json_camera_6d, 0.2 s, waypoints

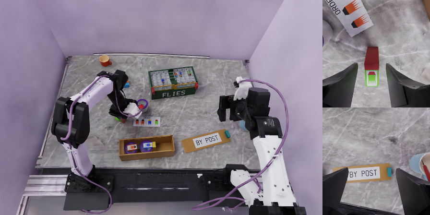R 283 9 844, -16 -32 93, 98 -15 12, 84. L -185 32 992, 28 63 73, -48 75 -46, 49. Camera 965, 2 -51 -86
{"right": {"position": [0.283, 0.009, 0.844], "rotation": [-0.103, -0.934, -0.341, 0.982, -0.150, 0.116], "gripper": 0.084}, "left": {"position": [-0.185, 0.032, 0.992], "rotation": [0.830, 0.223, -0.511, -0.482, 0.748, -0.456], "gripper": 0.049}}

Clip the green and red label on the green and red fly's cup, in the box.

{"right": {"position": [0.283, 0.009, 0.844], "rotation": [-0.103, -0.934, -0.341, 0.982, -0.151, 0.117], "gripper": 0.084}, "left": {"position": [-0.189, 0.039, 1.006], "rotation": [0.833, 0.224, -0.506, -0.478, 0.751, -0.455], "gripper": 0.049}}
